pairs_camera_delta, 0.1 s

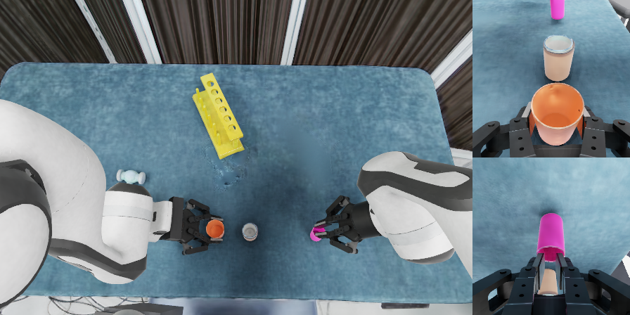R 208 172 754, -56 35 75, 1 91 -42, 15. L -52 187 812, 83 22 51, 0 92 -39, 41. Camera 849, -2 -39 -92

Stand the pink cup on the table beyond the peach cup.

R: position x=+0 y=-1 z=+10 rotation rx=+1.4 ry=+0.3 rz=+0.4 grip=-1 | L: position x=+1 y=+1 z=+0 rotation rx=-0.2 ry=+0.0 rz=+0.0 grip=-40
